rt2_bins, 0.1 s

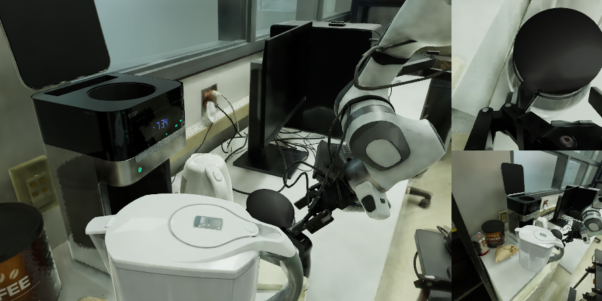R 483 -153 160, 70 2 -71, 7 -100 5, 88. Camera 407 512 654, 31 -84 -44, -94 -35 0

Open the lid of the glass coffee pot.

0 128 128 128 128 128 128 0
